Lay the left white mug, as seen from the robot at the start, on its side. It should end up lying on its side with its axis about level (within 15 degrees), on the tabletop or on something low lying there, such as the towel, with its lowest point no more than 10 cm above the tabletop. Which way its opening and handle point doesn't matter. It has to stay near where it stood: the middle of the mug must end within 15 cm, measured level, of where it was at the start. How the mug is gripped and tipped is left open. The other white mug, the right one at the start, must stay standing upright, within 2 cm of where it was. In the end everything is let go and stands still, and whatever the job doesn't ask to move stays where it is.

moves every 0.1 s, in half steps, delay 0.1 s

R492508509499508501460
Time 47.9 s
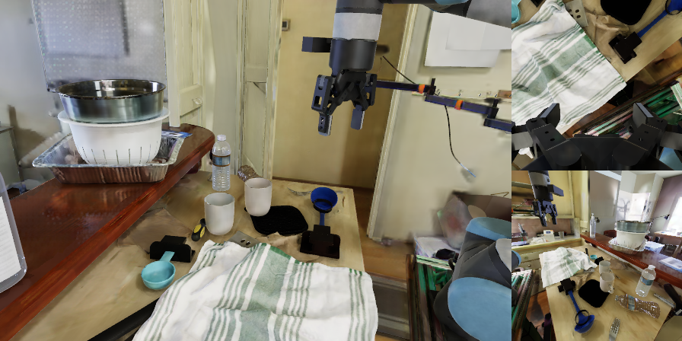C522 R544542402499600501580500561085

R482518519496514502460
R465536538490530505460
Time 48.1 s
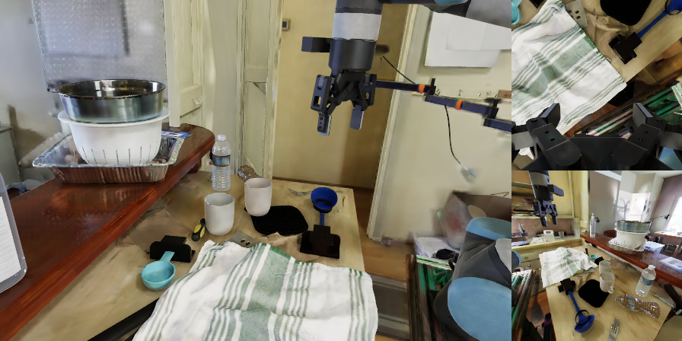C522 R543543403498600500582501557070

R454550550486538506474
R438568565481556509488
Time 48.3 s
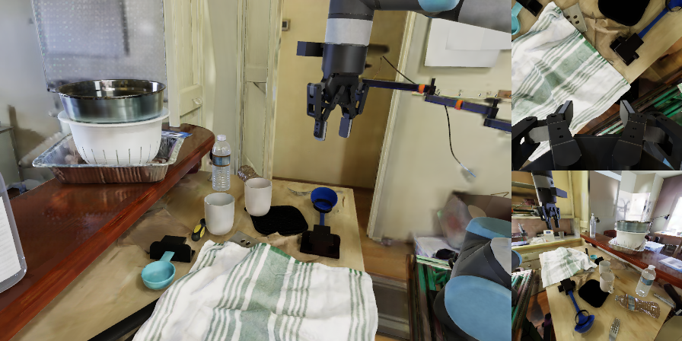C522 R539547408496600497588505548044

R429578574479564511500
R427584577476572511500
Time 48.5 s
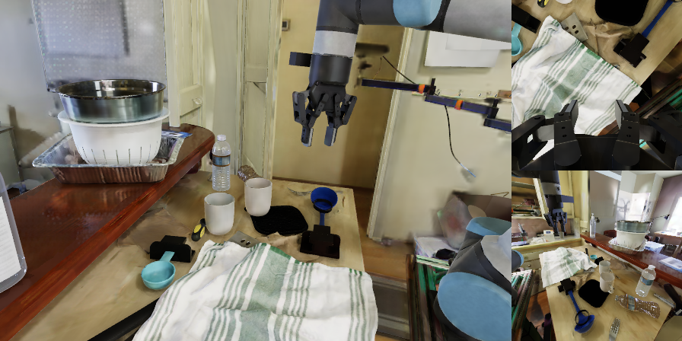C522 R532553414491599492595511529044

R429582574478570509500
R432578568476570511500
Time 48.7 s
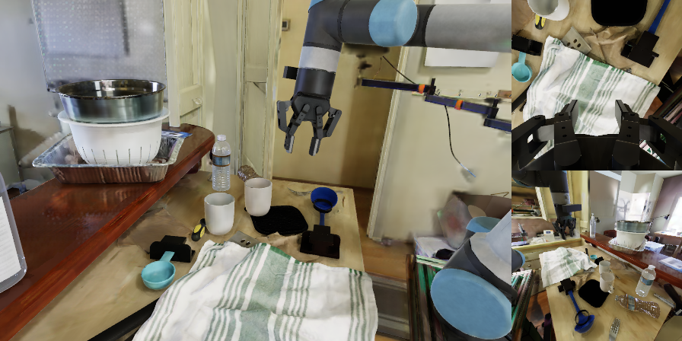C522 R526560421485598488599516507044

R433574564476570511500
R439572558476572511500
